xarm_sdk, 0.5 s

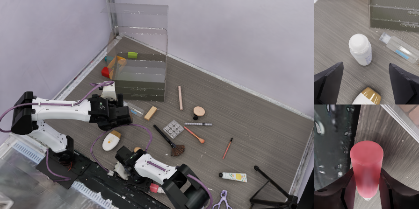R 72 -64 26, 1 2 -100, 97 22 1, 30. L 243 228 173, 72 53 -45, 57 -82 -4, 66. Camera -231 -288 1215, 47 28 -84, 51 -86 0
right.set_servo_cartesian([72.2, -64.0, 25.6, 179.3, -1.1, 103.0])
right.set_gripper_position(291)
left.set_servo_cartesian([243.2, 228.0, 173.0, -174.7, -63.4, 30.2])
left.set_gripper_position(632)

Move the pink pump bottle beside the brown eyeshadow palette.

right.set_servo_cartesian([70.5, -70.1, 12.8, 180.1, 0.3, 103.7])
right.set_gripper_position(110)
left.set_servo_cartesian([232.3, 230.9, 137.9, -178.5, -60.7, 35.3])
